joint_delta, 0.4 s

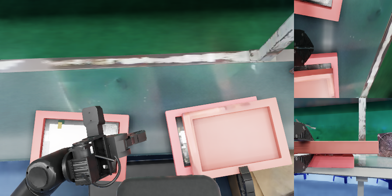R joints 76 -19 4 -110 -104 -9 63, 109 -275 46, 99 13 0, 0 -1 -100, 25. L joints 16 40 -17 -150 121 35 76, 225 33 111, 23 -50 -84, 4 -85 52, 2. Camera 161 19 1034, 19 -1 -98, -4 -100 0

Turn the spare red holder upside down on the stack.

R611548492338726295399485 L500500500500500500500501
